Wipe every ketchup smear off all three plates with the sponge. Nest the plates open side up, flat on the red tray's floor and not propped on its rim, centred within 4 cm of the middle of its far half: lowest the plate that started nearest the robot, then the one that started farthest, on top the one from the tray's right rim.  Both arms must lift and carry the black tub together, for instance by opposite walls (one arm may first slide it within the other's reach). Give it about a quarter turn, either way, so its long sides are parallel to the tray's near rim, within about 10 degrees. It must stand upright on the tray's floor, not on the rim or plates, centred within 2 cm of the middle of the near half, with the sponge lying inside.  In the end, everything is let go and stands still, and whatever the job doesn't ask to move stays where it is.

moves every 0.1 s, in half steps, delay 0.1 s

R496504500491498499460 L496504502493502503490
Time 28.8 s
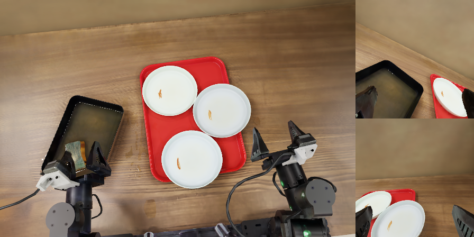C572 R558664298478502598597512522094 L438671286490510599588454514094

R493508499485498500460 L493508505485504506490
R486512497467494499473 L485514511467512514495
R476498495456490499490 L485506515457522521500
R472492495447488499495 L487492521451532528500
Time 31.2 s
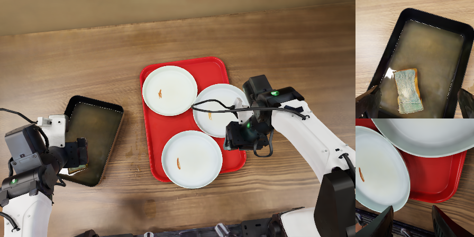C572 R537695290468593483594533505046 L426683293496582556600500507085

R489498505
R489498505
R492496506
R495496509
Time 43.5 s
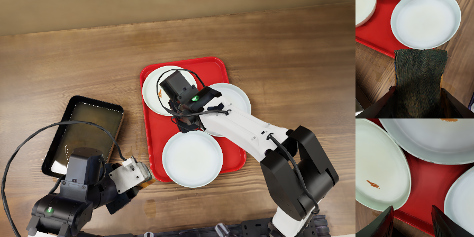C572 R501699318483594529536533413045 L472682267548582530553499415045

R511506515507508491500
R509506516508506492500
R509504516508506492500
R507504512508504492500
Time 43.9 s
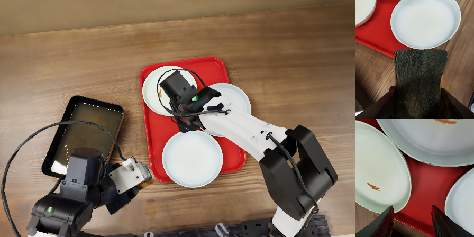C572 R502700319485594530534533412045 L472682267548582530553499415045

R504502509506502493500
R501498506
R500498504
hold
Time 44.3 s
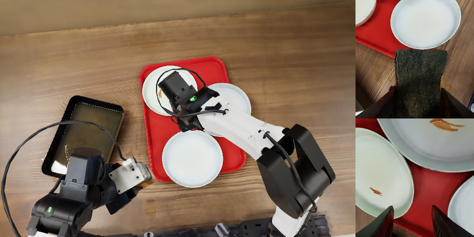C572 R503700321488594532534534413045 L472682267548582530553499415045

hold
hold
R497516503501500502500
R494532507503500503500
R497558508503500503500
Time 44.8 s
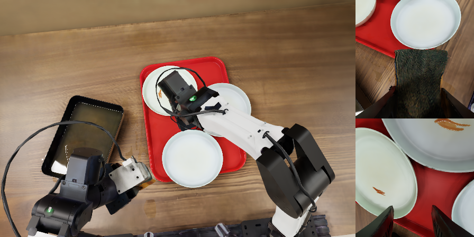C572 R502700322487593535533537414045 L472682267548582530553499415045

R504584500
R515584489493500494500
R520568487492500492500
R520538487493500494500
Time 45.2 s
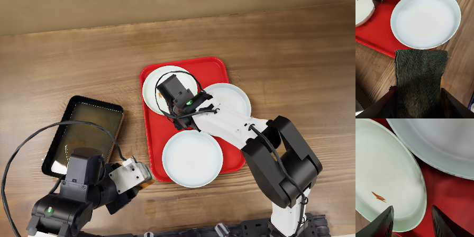C572 R499709326484591538532541415045 L472682267548582530553499415045

R519524488495500493500
R518520486495500493500
R520520485495500493500
R518520486494500496493
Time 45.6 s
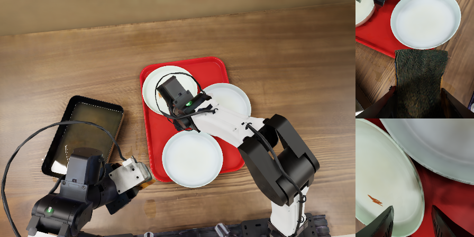C572 R499710326485591538532541415045 L472682267548582530553499415045

R518520486494500496493
R516518487494500496486
R509512490497498497486
R504506494497498499486
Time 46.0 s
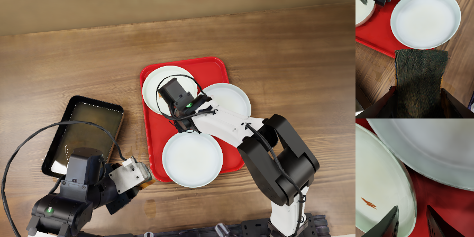C572 R500712324486592537533539414030 L472682267548582530553499415045

R503504497497498499486
R501502497500498500487
R499502498500500500490
R499500498500500500493
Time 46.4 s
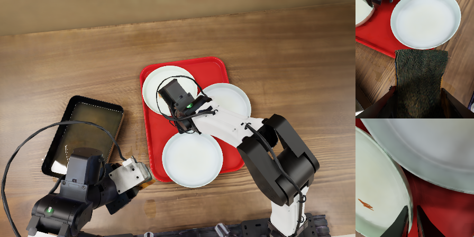C572 R501712324486592536534539414008 L472682267548582530553499415045

R498498501500500500495
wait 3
R494488502
R490478507
R480446513
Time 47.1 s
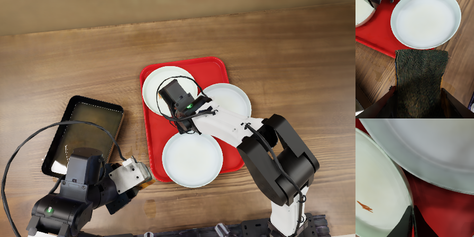C572 R501713323487593535534538414003 L472682267548582530553499415045

R472414521
R474390520508494508498
R478376514509486511498
R501392491508466514498
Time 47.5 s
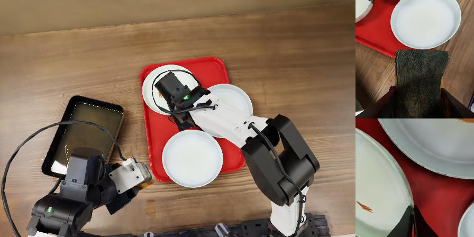C572 R502706322491595530537531412003 L472682267548582530553499415045

R514404481508448518498
R533434460505430517498
R548466445498420512498
R546482435498414512498
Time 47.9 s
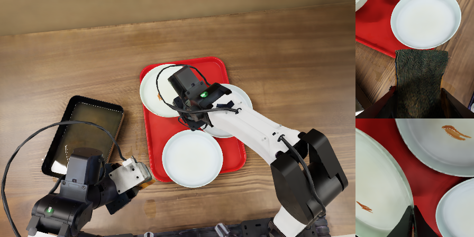C572 R507696318480595526554533423003 L472682267548582530553499415045

R541480433499410513498
R540476431500406515498
R540474435501406517498
R540480435501406517498
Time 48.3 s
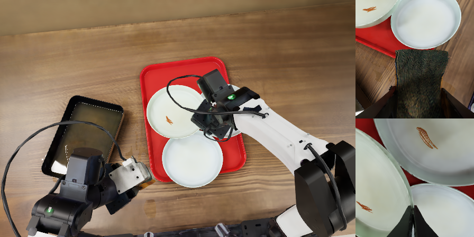C572 R518698307472596508580528447003 L472682267548582530553499415045

R542486434503406518498
R539496438504414520498
R538504442507422521498
R526502459508440518498
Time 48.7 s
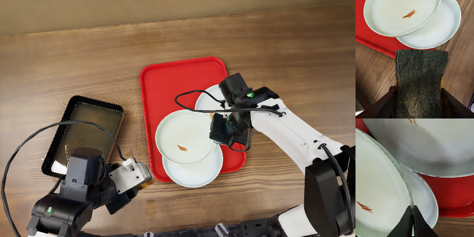C572 R528700296469594489594529482003 L472682267548582530553499415045

R515498470510454518498
R501488487509472516498
R495484493508484514498
R490480498507492512498
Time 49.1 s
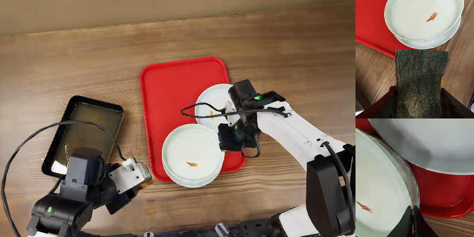C572 R532703291468593482594533502003 L472682267548582530553499415045

R490480498505496511498
R489480500505500511498
R489480500505500511498
R491484499503500507498
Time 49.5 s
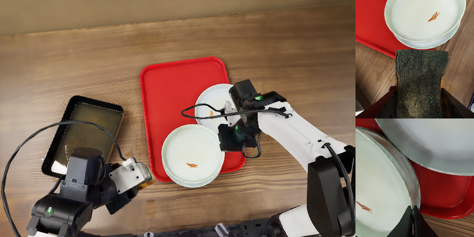C572 R531702291467593483594535505003 L472682267548582530553499415045

R495492498
R497496499
hold
hold
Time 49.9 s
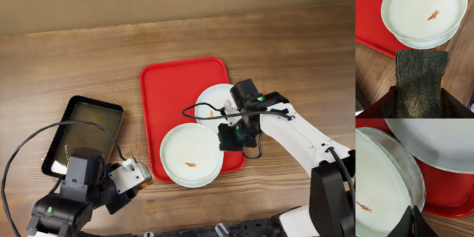C572 R530700291464592484593537506003 L472682267548582530553499415045

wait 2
R502504499 L520502511
R504506498 L539504520497500499500
R505516496502500495498 L578506541494498496500
R507524495504500494498 L603510554488496497500
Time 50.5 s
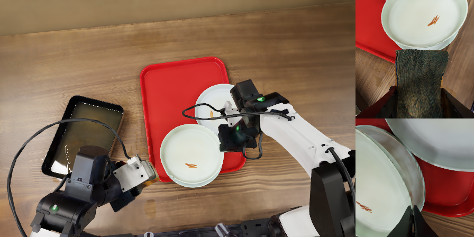C572 R531700290464592483593537505003 L476682269549582530551500414045

R506528498504500494498 L621506564486492497500
R508530499503500492498 L627496574489488496500
R507526501501502493498 L616504568493486494500
R506522499501502493498 L601522557493488494500
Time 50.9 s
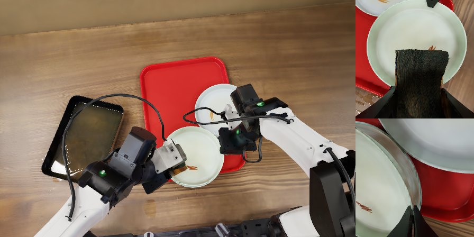C572 R531704289464592485593537506003 L495687278549584521550493414045

R504518500499500494498 L562556532496490495500
R504516500499500494498 L534576514500492496500
R503512503 L511580495
R505512502499502494498 L498588479493498505500
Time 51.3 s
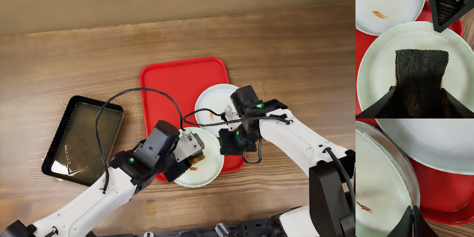C572 R531705289464592485593537506003 L506696284552582524553491416045

R505512502499502494498 L500562485495498504500
R505512502499502494498 L502540490
R501510502 L501524491
R500508500 L501520491
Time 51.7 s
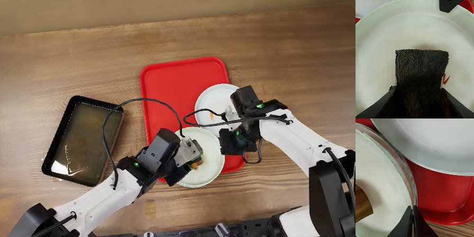C572 R532705289466593486593535506003 L505704283551583523554490416045

R499506498 L501516493
L501512493
L503512492
L503512492
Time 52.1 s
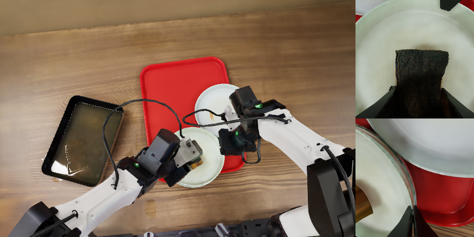C572 R532706289467593485594534506003 L505705282551583523554490417045

L513510490
L522506486
R496498502 L523502488
R494496502 L520500491
